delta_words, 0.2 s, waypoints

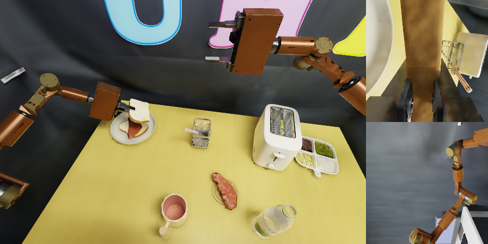R 75 218 463, -100 0 8, 0 100 1, 83. L -226 535 527, 85 51 13, 50 -86 10, 8. Base. Head 0 50. Camera 686, -1 76 65, 100 1 0

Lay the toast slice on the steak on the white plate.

R left 1 near 1 tipaway 0 open 1 L left 41 down 41 away 1 ccw 1 tipleft 6 close 6 B500500501 E500500
